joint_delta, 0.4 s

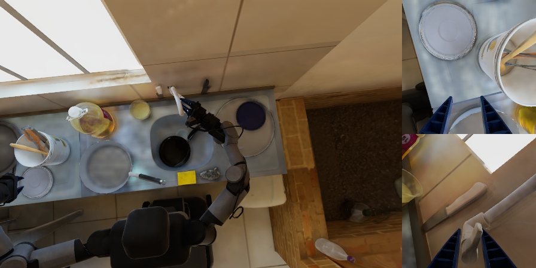R joints 101 -154 -86 -63 -49 -45 -95, 625 -169 327, 65 76 1, 47 -41 79, 25. L joints -80 118 -60 -75 103 94 24, 289 604 391, 20 19 -96, 97 -14 17, 35. Camera 280 -240 1453, 14 -2 -99, -10 -99 0

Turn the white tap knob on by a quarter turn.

R554486447499533509254501 L500500500500500500500501
